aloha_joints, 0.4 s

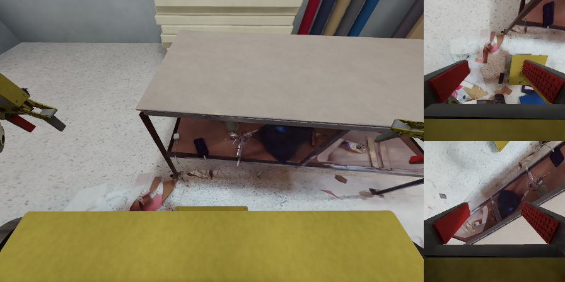R joints 85 106 47 114 -150 -63 -12, 265 -505 520, 29 0 -96, 62 76 18, 83. L joints -157 -50 113 -116 -95 142 -69, 342 500 519, 0 -1 -100, 2 -100 1, 83. Torso joints 107. Base. Camera 61 -1 864, 56 0 -83, 0 -100 0
[-2.732, -0.869, 1.981, -2.028, -1.661, 2.478, -1.197, 1.00, 1.482, 1.855, 0.824, 1.989, -2.626, -1.103, -0.214, 1.00, 0.107, 0.000, 0.000, 0.000]

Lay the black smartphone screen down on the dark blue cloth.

[-2.732, -0.869, 1.981, -2.028, -1.661, 2.478, -1.197, 1.00, 1.482, 1.855, 0.824, 1.989, -2.626, -1.103, -0.214, 1.00, 0.107, 0.007, 0.019, 0.004]
